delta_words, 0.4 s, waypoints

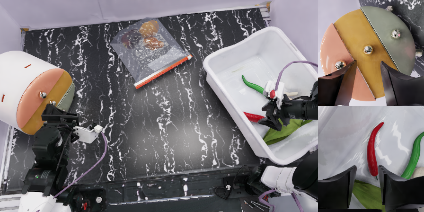R 351 732 241, -65 71 28, 41 1 91, 45. L -350 673 227, -19 43 88, -20 86 -47, 51. Camera 825, -1 94 35, 100 1 0

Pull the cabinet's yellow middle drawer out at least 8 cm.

R left 26 down 68 away 16 tipaway 1 cw 1 tipright 1 close 5 L left 6 down 13 away 36 tipaway 1 cw 2 tipright 1 open 1
